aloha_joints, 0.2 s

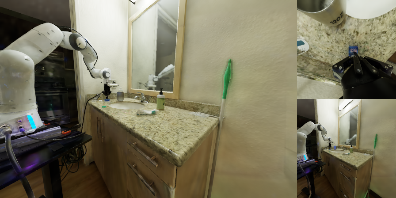R joints -7 37 18 -95 -11 130 -76, 671 120 36, -1 5 -100, -100 -1 1, 0. Camera -176 -797 202, 91 39 -14, 40 -92 3
[-0.114, 0.647, 0.322, -1.665, -0.186, 2.271, -1.333, 0.00]

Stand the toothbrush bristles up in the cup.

[-0.152, 0.568, 0.326, -1.637, -0.126, 2.188, -1.296, 0.00]
